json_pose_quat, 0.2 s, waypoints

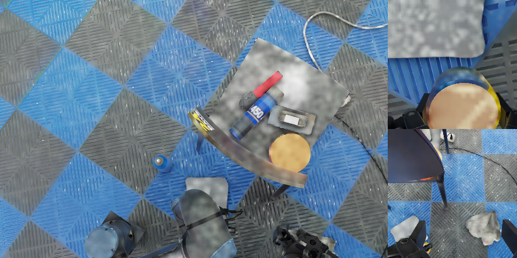R 378 -296 320, 47 -1 -88, -1 -100 1, 87. L 241 -99 -359, 0 0 -100, 53 -85 0, 73. Camera 319 -59 1617, 13 15 -98, 53 -84 -6
{"right": {"position": [0.378, -0.296, 0.320], "rotation": [0.005, 0.970, -0.005, 0.243], "gripper": 0.087}, "left": {"position": [0.241, -0.099, -0.359], "rotation": [0.001, 0.962, 0.273, 0.001], "gripper": 0.073}}

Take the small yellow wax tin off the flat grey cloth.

{"left": {"position": [0.215, -0.115, -0.412], "rotation": [0.002, 0.962, 0.274, 0.001], "gripper": 0.033}}
